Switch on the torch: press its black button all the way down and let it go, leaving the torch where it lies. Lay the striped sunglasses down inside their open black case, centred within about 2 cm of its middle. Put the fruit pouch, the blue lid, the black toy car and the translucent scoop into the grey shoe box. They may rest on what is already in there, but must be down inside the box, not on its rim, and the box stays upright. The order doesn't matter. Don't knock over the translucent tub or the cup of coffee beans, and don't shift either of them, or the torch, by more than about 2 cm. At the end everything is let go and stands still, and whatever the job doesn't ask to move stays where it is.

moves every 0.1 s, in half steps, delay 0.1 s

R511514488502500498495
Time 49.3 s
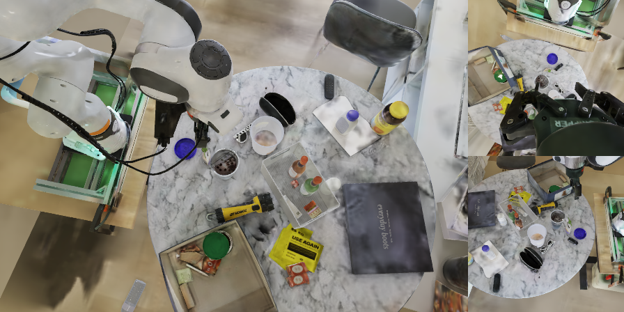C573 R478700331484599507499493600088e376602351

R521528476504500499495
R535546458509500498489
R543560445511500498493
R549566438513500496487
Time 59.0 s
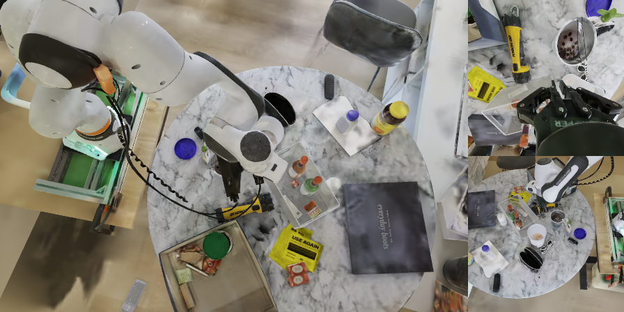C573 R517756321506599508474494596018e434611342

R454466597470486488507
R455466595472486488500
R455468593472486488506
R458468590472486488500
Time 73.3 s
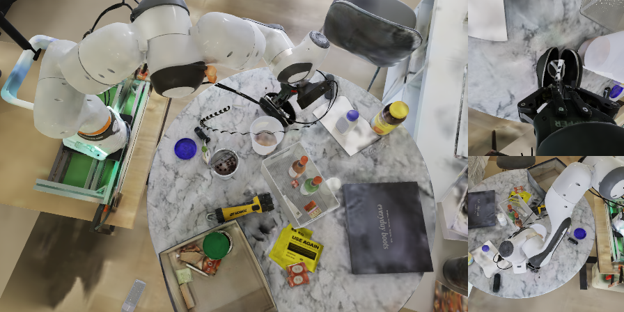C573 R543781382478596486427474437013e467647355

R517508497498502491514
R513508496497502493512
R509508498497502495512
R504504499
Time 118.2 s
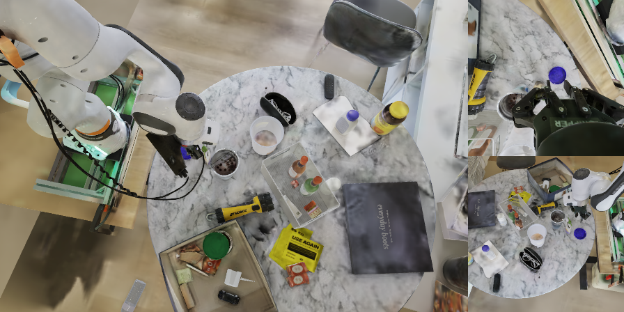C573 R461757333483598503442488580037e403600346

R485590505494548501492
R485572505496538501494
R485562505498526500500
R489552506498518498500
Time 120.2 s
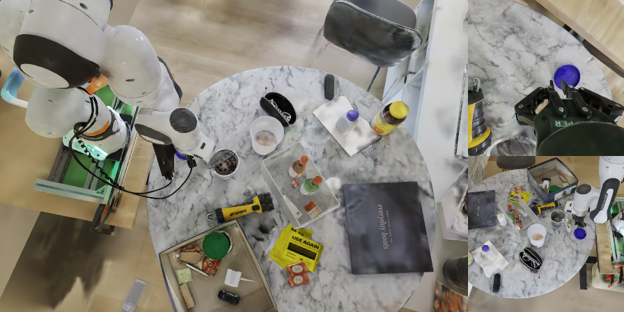C573 R459780334489599502468495595026e433610340

hold
hold
hold
hold
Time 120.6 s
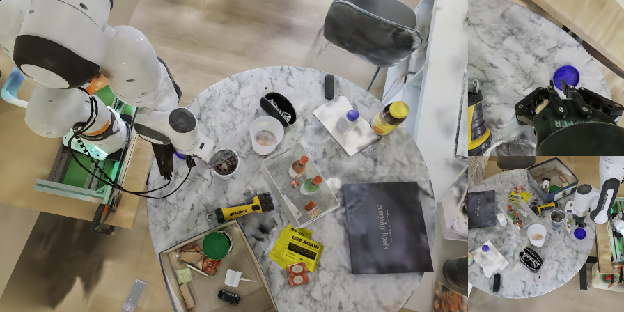C573 R458780334489599502468494595026e434611340

R500516500498500491500
R502532500497500485500
R495546503497500485500
R493552505498500489500
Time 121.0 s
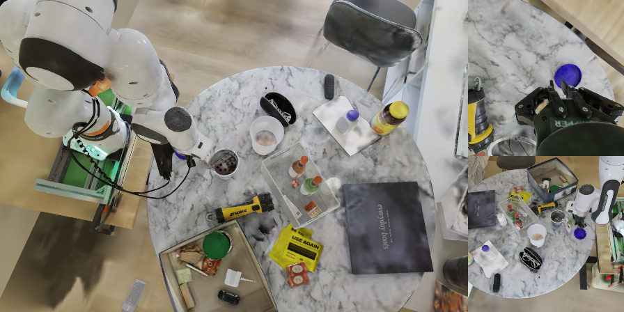C573 R459782334496600500468498595026e437613339

R495550503500500492500
R500544502499500494500
R502538500
R506534501
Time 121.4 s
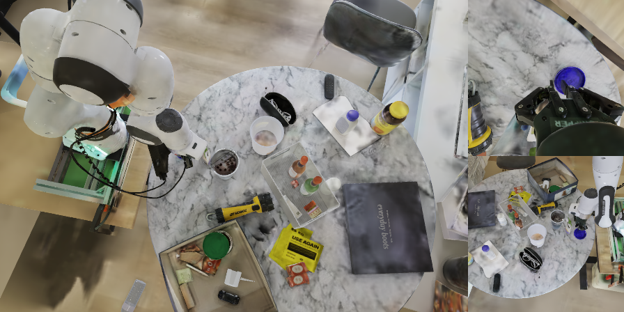C573 R457787334500600500468500595026e445619337

R510530500
R512528500
R511522498
R510516500
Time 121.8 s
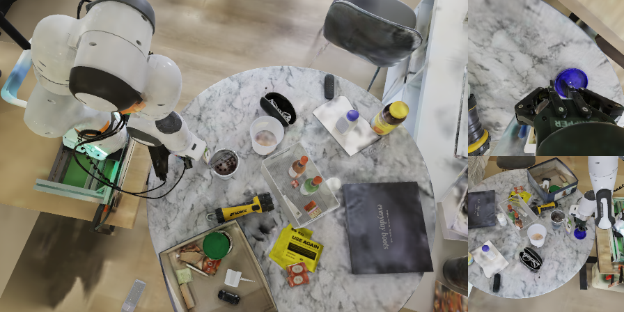C573 R457790335501600500468501595026e449623335

R508512500
R509508498
R509508498
R508508500
R508506500500498500474
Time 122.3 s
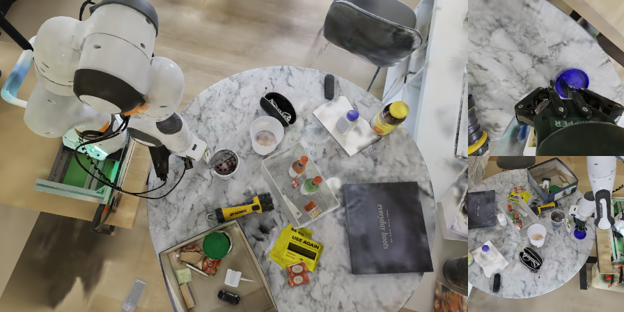C573 R458791335501600500468501595026e450624335

R506502499500498500474
R504502499500498500477
R500504498502500502486
R496502499
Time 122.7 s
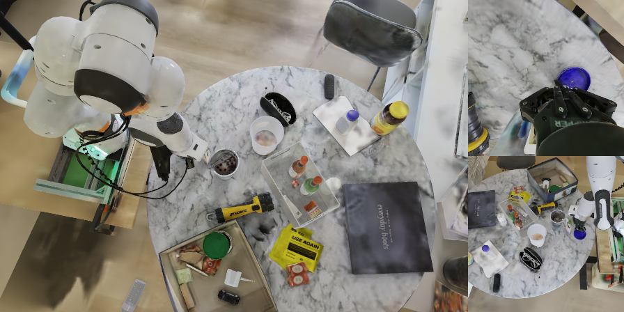C573 R459791334502600499467501594003e450624335

R496502499
R496502501
R496502501
R496502501
R496502501
R496502501
R496502501
R496502501
R496502501
R496502501
R494480501503500507498
R494458501504500513498
R495422497506498520498
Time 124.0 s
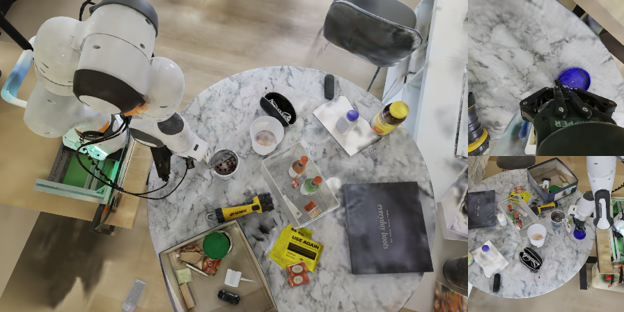C573 R459791334499600500467499595003e447621335

R495384493508496524498
R504364478506494520498
R506356469505494515498
R503368454502494511498
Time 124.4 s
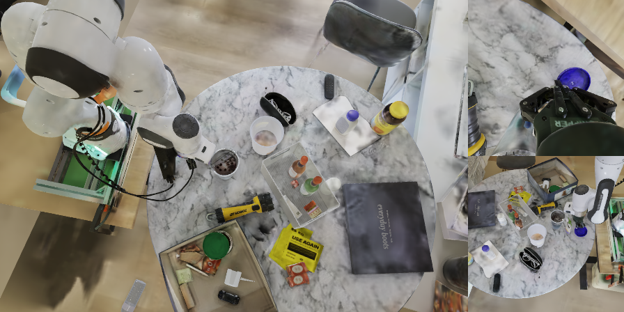C573 R459781333486599505467491594003e435612338

R501386445501494506498
R501410433500494502498
R503430423498494498498
R504448415498494491498
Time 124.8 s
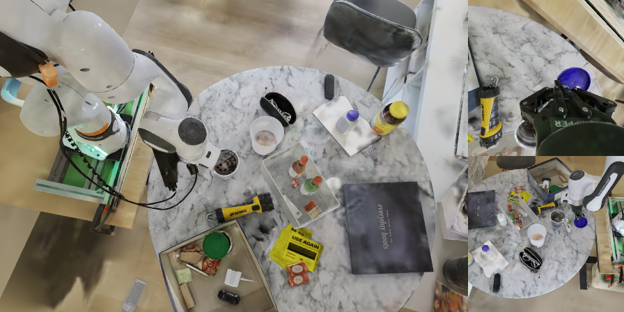C573 R461766324482598506465488593003e417603341

R507460412496494489498
R507466412496494487498
R511470413494494487498
R514472411495494485498
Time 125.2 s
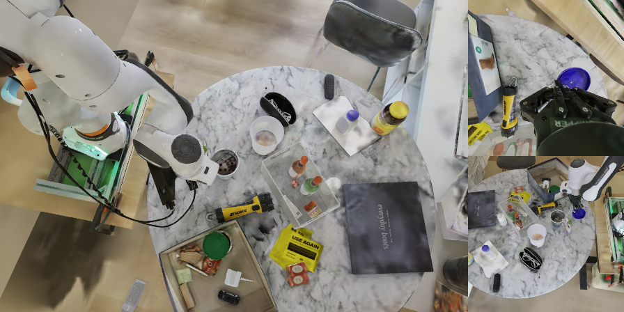C573 R462762310487599505462490592003e413602339

R517474412495494485498
R520476410495494485498
R522478411495494485498
R526482411494496487498
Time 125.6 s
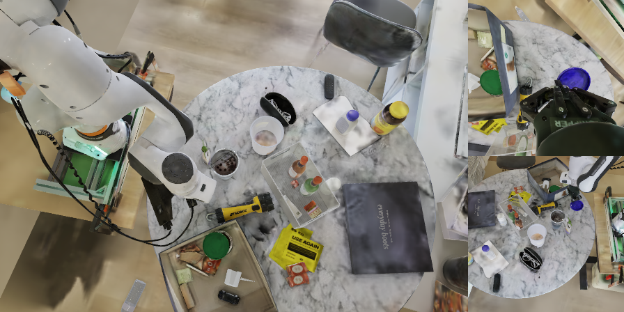C573 R463758294493600502459495591003e412603337

R526486411496496487498
R528490412496496489498
R528490412498496489498
R528490410498496491498
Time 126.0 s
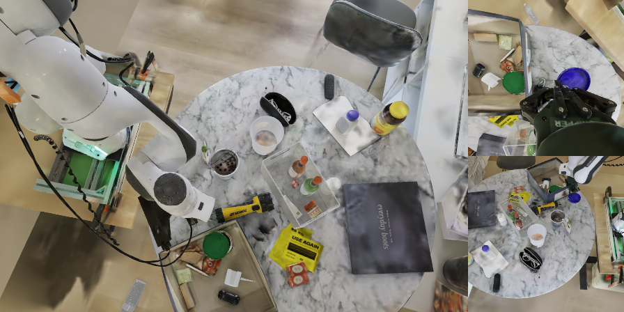C573 R465756282498600501457498590003e413603334

R526490409499496494498
R526490409499496496498
R526488411500496498498
R527488414502496500498
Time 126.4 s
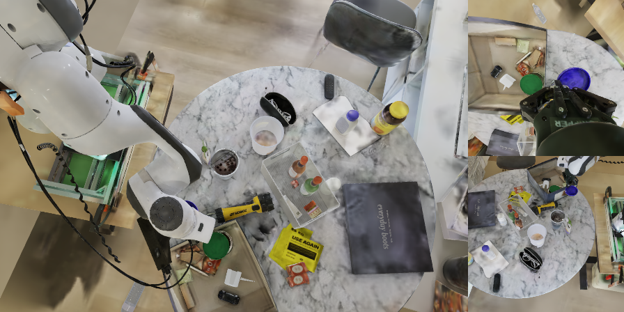C573 R467754267500600499455501589003e416605329

R529488414502496500498
R529488414502496498498
R532488412502496498498
R530488412502496498498
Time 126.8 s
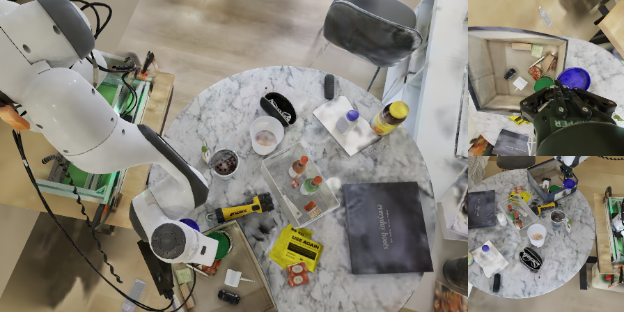C573 R469752253500600499453501588003e420608324

R532488412502496498498
R534488413502496498498
R534488413502494498498
R536490411502494498498
